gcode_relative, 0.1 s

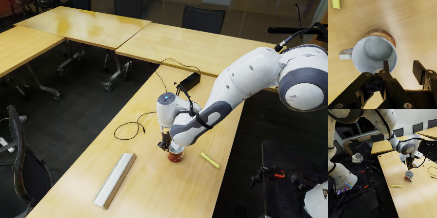R 635 -139 140, -3 -8 -100, 47 88 -8, 43. Camera 488 425 976, 21 -68 -70, -96 -28 -2

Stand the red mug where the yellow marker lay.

G91 G1 X0.0 Y0.0 Z0.0 A-0.1 B0.1 C0.1 S41.9
